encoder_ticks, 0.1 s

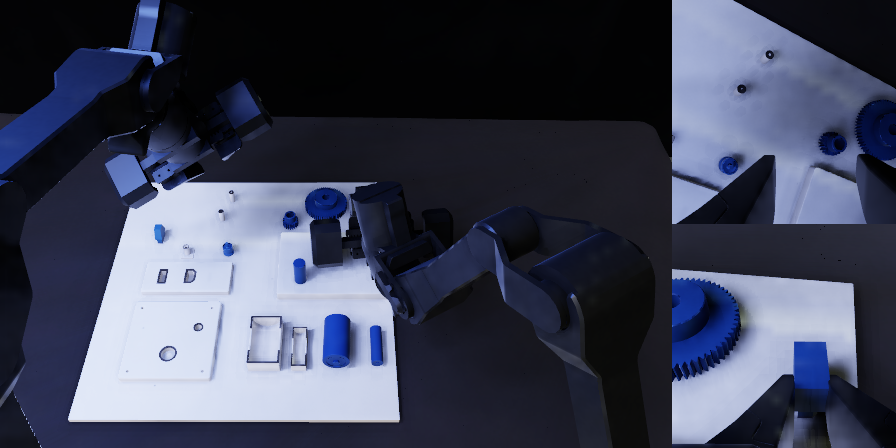R joints 31 123 58 36 20 11, 476 -34 27, 87 13 -47, 14 -99 0, 9. L joints -9 99 85 -43 3 -39, 436 170 176, 52 -13 -84, 37 -85 36, 29. Camera -117 2 705, 65 2 -76, 2 -100 0
2399,3452,2703,2455,2274,2176,9,1941,3178,3017,1553,2078,1610,29

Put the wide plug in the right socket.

2399,3433,2706,2433,2274,2176,5,1941,3178,3017,1553,2078,1610,30
